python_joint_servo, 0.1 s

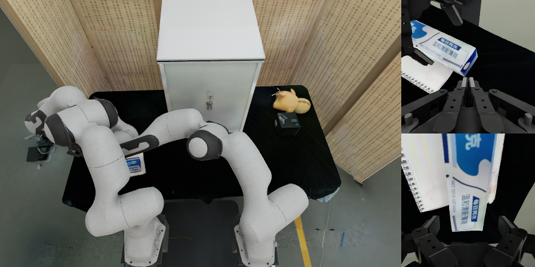R joints 33 65 46 -74 -26 136 108, 292 485 79, -24 33 -91, -97 -17 19, 85. L joints 21 43 26 -99 -12 92 148, 330 575 71, -54 -46 -71, -65 76 0, 4. Camera -194 2 1182, 52 0 -86, 1 -100 1
right.servo_j([0.571, 1.140, 0.801, -1.289, -0.461, 2.369, 1.892])
right.gripper.move(0.085)
left.servo_j([0.366, 0.746, 0.453, -1.728, -0.210, 1.607, 2.583])
left.gripper.move(0.004)

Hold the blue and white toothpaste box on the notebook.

right.servo_j([0.577, 1.145, 0.793, -1.296, -0.474, 2.386, 1.893])
left.servo_j([0.364, 0.749, 0.451, -1.730, -0.212, 1.612, 2.582])
